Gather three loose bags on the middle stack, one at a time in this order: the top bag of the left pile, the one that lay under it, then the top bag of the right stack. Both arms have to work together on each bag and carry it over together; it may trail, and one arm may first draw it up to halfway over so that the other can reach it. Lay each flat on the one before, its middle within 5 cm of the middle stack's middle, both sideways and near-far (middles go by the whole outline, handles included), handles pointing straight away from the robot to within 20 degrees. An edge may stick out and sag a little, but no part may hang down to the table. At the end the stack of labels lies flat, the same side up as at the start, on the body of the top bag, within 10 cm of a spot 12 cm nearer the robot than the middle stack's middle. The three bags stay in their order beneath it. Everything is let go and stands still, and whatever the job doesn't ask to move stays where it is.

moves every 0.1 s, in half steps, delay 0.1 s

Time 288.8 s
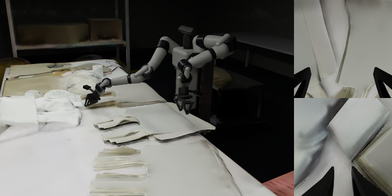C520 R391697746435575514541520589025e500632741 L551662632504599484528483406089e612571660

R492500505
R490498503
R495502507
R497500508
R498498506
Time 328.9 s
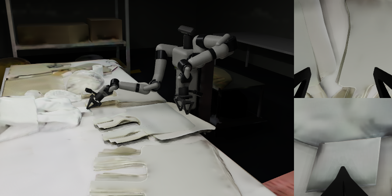C520 R395696732430564468459500591000e514661752 L551662632504599484528483406089e612571660

R521518512
R521518512
R521518512
R521518512
R519518511
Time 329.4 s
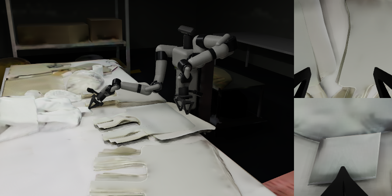C520 R398696733430564468459500591000e517663753 L551662632504599484528483406089e612571660

R519518511
R521518512
R521518512
R521518512
R518506509
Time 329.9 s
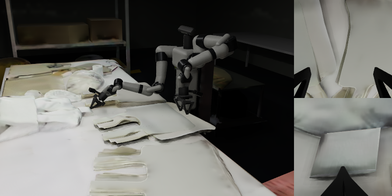C520 R401697734430564468459500591000e520665754 L551662632504599484528483406089e612571660

R512490509
R507476505e497504514
R504482506e497504514
R504482508
R505480508
